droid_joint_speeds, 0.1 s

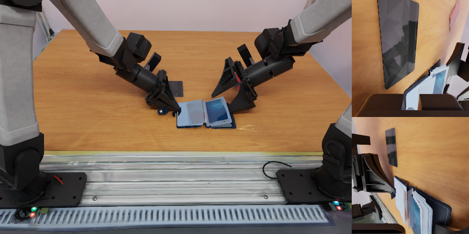R joints 10 101 45 -20 -52 19, 231 -118 42, 1 80 -60, -3 -60 -80, 74. L joints -29 116 53 2 48 -43, 239 5 14, -7 -81 -58, 4 -58 81, 0. Camera -196 31 425, 70 -3 -71, -3 -100 2

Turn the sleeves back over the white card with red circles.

[0.01, -0.06, 0.03, -0.07, 0.00, 0.01, 0.00, 0.00, 0.00, 0.00, 0.00, 0.00, 0.00, 0.98]
